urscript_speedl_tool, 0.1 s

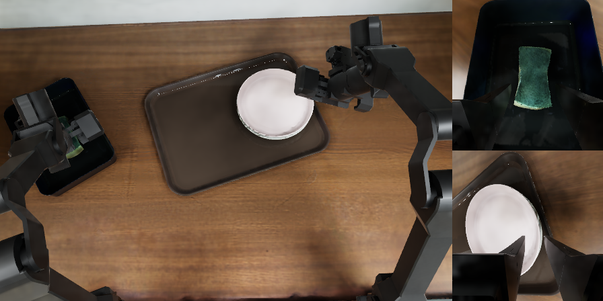R 194 724 408, -36 90 26, 92 38 -5, 26. L -401 745 313, -35 84 42, 82 6 57, 61. Camera 791, -2 93 36, 100 2 0

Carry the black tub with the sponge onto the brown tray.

speedl(in_tool([-0.019, -0.181, -0.098, 0.06, 0.10, -0.18]), a=5) # right
rq_move(177) # right
speedl(in_tool([0.135, -0.066, -0.131, -0.14, -0.14, -0.03]), a=5) # left
rq_move(72) # left
